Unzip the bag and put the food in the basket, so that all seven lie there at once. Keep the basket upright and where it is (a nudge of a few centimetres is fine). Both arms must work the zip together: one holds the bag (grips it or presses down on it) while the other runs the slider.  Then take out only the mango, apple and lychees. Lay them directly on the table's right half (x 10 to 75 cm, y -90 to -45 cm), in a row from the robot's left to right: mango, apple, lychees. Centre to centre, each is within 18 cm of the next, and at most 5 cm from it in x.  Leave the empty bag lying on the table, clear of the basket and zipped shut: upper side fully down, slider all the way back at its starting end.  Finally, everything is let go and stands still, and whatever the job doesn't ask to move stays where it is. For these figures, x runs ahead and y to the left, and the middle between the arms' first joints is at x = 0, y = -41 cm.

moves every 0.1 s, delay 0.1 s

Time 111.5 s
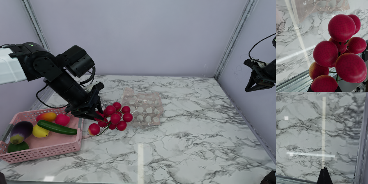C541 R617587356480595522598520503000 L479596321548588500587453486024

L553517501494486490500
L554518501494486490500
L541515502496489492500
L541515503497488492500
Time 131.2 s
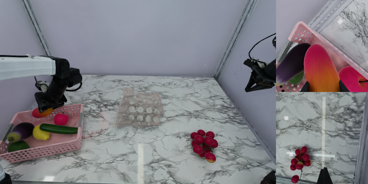C541 R617588356480595522598520503000 L406614349439579497551543574040

L501474499506500501500
L501479502506500500500
L502480505508500500500
L502480506508500500500
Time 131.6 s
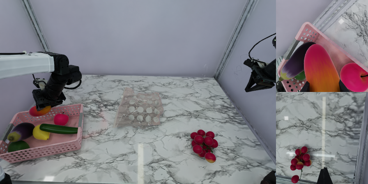C541 R617588356480595522598520503000 L406613347439579495551544574040

L502482506508500500500
L501486504506501500500
L499493502503501501500
L498498501
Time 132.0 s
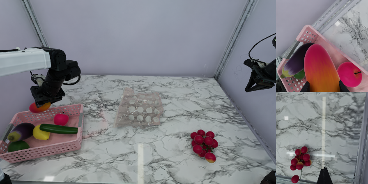C541 R617588356480595522598520503000 L407608348440580500551538577040

L498501502
L498501502
L499502501
L499502501
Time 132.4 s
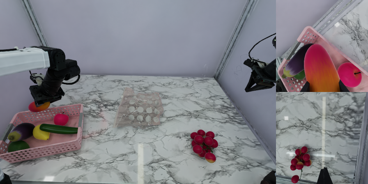C541 R617588356480595522598520503000 L406607348439579501551538577040

L500502501
L500503501
L500503501
L500503501
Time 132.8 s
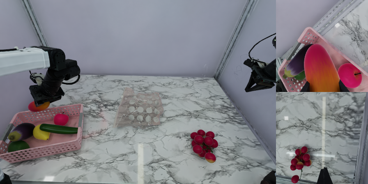C541 R617588356480595522598520503000 L406607348439579501551538577040

L500503501
L500503501
L500502500
L500501500
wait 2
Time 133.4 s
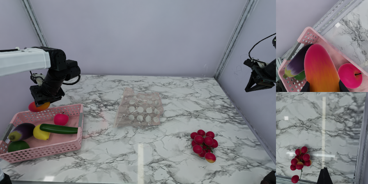C541 R617588356480595522598520503000 L406608348439579501551539577040

L515500497503505498500
L530499494507511497500
L534499493508513496500
L538496489510515494500
L537493490512515493500
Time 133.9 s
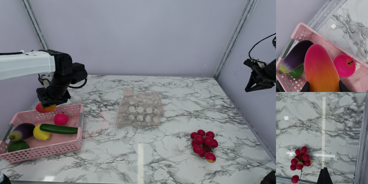C541 R617588356480595522598520503000 L416608347441580512561535571039

L531495491510513494500
L537496491511515493500
L538498492511515493500
L533499493510513494500
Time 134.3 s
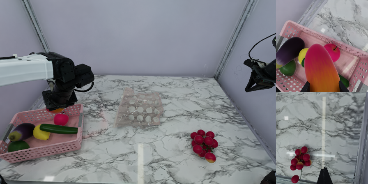C541 R617588356480595522598520503000 L426607344447581526572526564039

L536496493511514493500
L537496494512515493500
L533496494510513494500
L536496493511515494500
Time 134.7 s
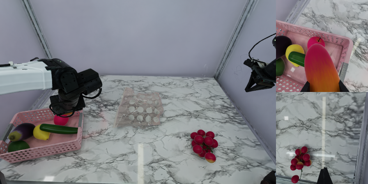C541 R617588356480595522598520503000 L438606341457580541583518553039

L538495494512515493500
L533496494511514494500
L537495494511515493500
L539495495512515492500
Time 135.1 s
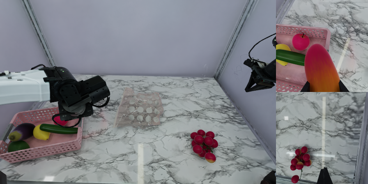C541 R617588356480595522598520503000 L450606338469578555592509539039

L535497495511514493500
L539498494512515493500
L541498495512515492500
L539498495512514492500
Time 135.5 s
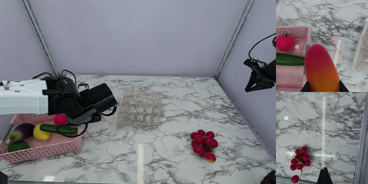C541 R617588356480595522598520503000 L462607336482574565597503524039

L542499494511514492500
L543500494511514491500
L544502494511513492500
L546507493510513493500
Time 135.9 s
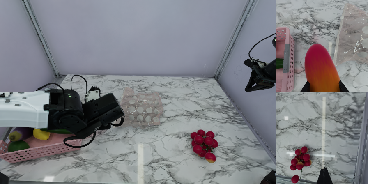C541 R617588356480595522598520503000 L474607332496569573600496509039

L547511493510513493500
L548514493510513493500
L535510495508509494500
L536508496508509493500
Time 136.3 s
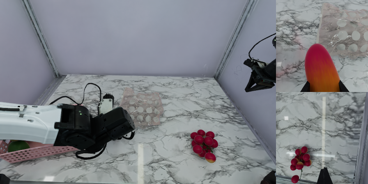C541 R617588356480595522598520503000 L486611330507564577600493496039

L538508495508509493500
L544512492509512493500
L537511492507510494500
L537510492507510494500
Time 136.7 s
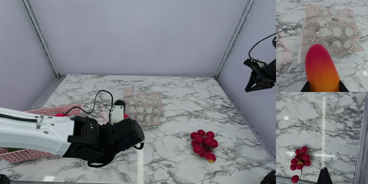C541 R617588356480595522598520503000 L497615327517559579599491486039

L540507493508510492500
L546509491509512492500
L538508492507510493500
L539506492507511492500
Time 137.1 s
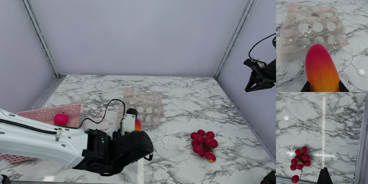C541 R617588356480595522598520503000 L507620324526554580596490475039

L541503492507511491500
L548505490508513490500
L540504491507511492500
L541504492506511491500
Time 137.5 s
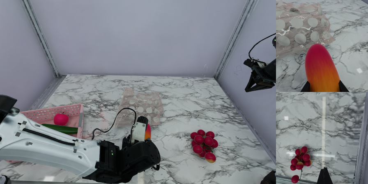C541 R617588356480595522598520503000 L518627321535549580593492464039

L543502494506510489500
L544501494505510488500
L539506495503508489500
L532505497502506489500
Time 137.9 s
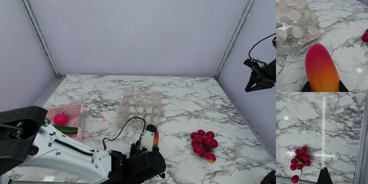C541 R617588356480595522598520503000 L524632321540545580591493458039

L528502499501505489500
L525501499500504490500
L521497498499504490500
L519495498499504490500
